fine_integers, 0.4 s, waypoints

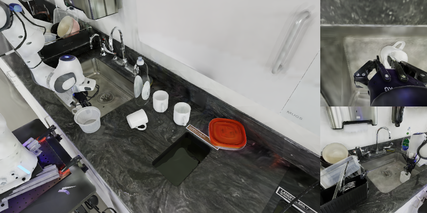R 395 112 77, 0 0 -100, 2 100 0, 32. Camera 102 -749 924, 51 49 -71, 70 -72 1
39503,11235,7696,253,31380,49,3197

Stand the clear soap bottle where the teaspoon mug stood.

41516,8945,17219,236,31156,-43,6055
